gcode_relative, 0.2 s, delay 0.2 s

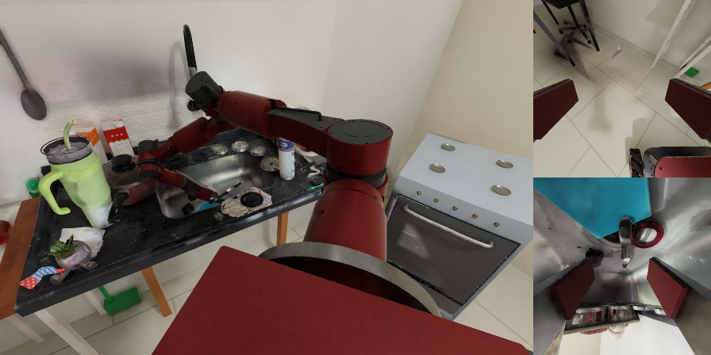R 537 -701 -48, -21 -66 -72, 95 -31 1, 55. L 470 417 -130, 76 -1 -65, 0 -100 2, 92. Base. Head -69 37. Camera 52 -54 606, 28 -75 -60, -93 -35 1

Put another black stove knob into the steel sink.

T1 G91 G1 X-25.2 Y8.9 Z34.7 A3.5 B-4.1 C-3.2 S69.4
